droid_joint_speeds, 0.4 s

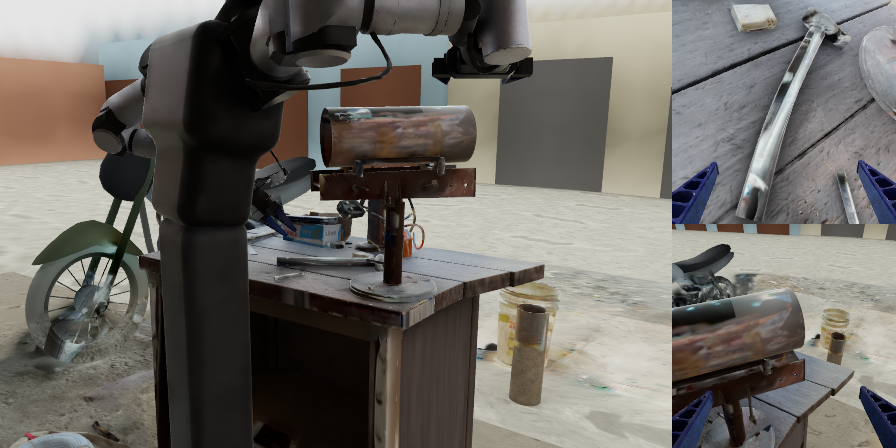R joints 59 -83 -65 -95 7 -68 7, 339 -387 478, 64 74 -20, 76 -66 0, 103. L joints 26 61 -17 -139 22 30 48, 274 191 102, 64 -41 -65, -26 -91 32, 98. Camera -521 -1144 417, 57 80 -19, 81 -58 0

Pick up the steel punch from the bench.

[-0.02, -0.03, -0.02, -0.03, -0.02, -0.03, 0.01, 0.00, -0.24, -0.10, -0.13, -0.02, 0.13, 0.38, -0.12, 0.30]
